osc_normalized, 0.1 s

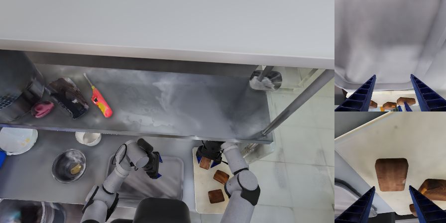R 398 -237 44, -28 8 -96, -28 -96 0, 67. L 357 6 44, 0 -34 -94, 100 0 0, 70. Camera 79 -28 1237, 47 2 -88, 6 -100 2

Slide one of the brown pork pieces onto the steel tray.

[0.024, -0.009, -0.017, 0.004, -0.001, 0.004, -0.21, 0.000, 0.000, 0.000, 0.000, 0.000, 0.000, -0.35]
